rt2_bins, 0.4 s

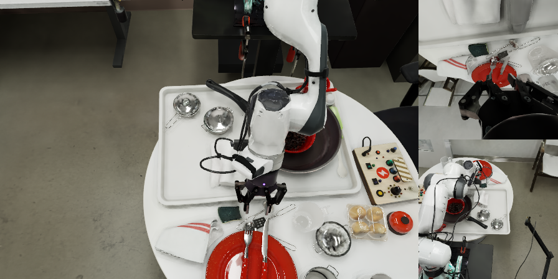R 805 -132 123, 49 -5 -87, 8 100 -2, 50. Camera 1022 -256 980, -46 0 -89, 1 100 -1

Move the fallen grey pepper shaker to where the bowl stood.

0 99 149 109 134 180 155 112
